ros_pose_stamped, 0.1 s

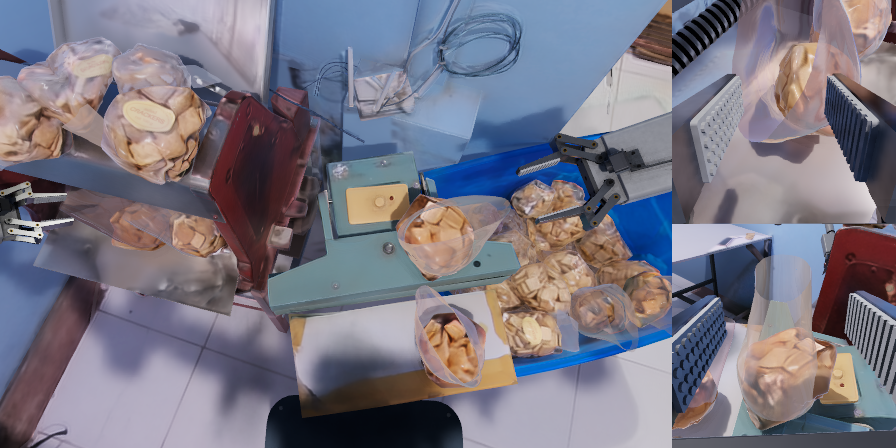R 473 -185 307, -27 93 -24, 94 30 14, 64. L 528 620 51, 39 -72 -57, -91 -40 -13, 45. Camera 191 74 896, 36 2 -93, 4 -100 0
right_pose: {position: {x: 0.4729, y: -0.1846, z: 0.3070}, orientation: {x: -0.428, y: -0.660, z: -0.406, w: 0.464}}
right_gripper: {position: 0.0642}
left_pose: {position: {x: 0.5276, y: 0.6202, z: 0.0512}, orientation: {x: 0.725, y: -0.509, z: 0.416, w: 0.205}}
left_gripper: {position: 0.0448}

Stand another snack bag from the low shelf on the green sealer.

right_pose: {position: {x: 0.4730, y: -0.1843, z: 0.3070}, orientation: {x: -0.428, y: -0.661, z: -0.406, w: 0.464}}
right_gripper: {position: 0.0654}
left_pose: {position: {x: 0.5325, y: 0.6116, z: 0.0431}, orientation: {x: 0.726, y: -0.508, z: 0.415, w: 0.207}}
left_gripper: {position: 0.0477}
